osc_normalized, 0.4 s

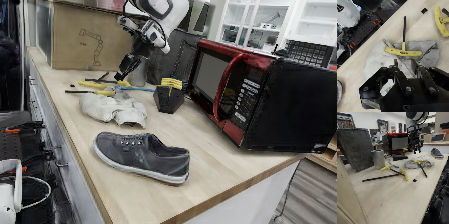R 463 19 112, -46 24 -85, 69 71 -17, 38. Camera 136 -659 303, 61 70 -37, 79 -59 18

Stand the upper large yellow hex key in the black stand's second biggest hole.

[-0.011, 0.009, -0.050, 0.009, 0.047, -0.105, 0.14]
